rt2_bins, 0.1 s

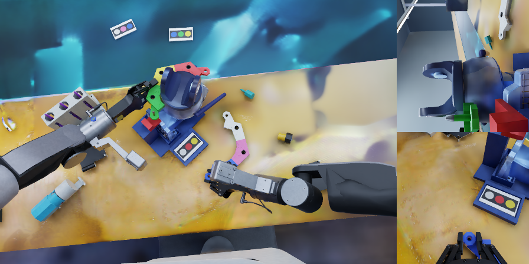R 241 -7 28, 28 71 -65, 92 -39 -2, 20. L 478 113 119, 59 -80 -11, -5 10 -99, 14. Camera 151 -13 854, 25 3 -97, -9 -99 -6

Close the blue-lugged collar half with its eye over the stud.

0 129 128 130 129 128 128 255 127 127 129 127 128 127 255
